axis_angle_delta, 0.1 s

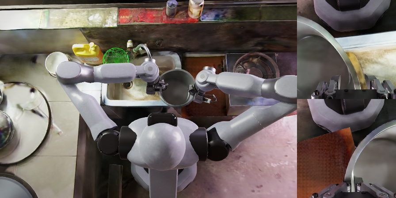R 284 -163 145, 1 13 -99, 26 96 13, 6. L 324 30 134, -1 -12 -99, 8 99 -12, 45. Camera -28 -6 1487, 21 7 -98, 1 -100 -6

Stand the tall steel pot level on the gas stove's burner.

right position: 0.0 0.0 0.0; gripper: 0.0
left position: 0.1 0.3 2.2; rotation: 0.38 -0.41 0.83 0.2; gripper: 4.6
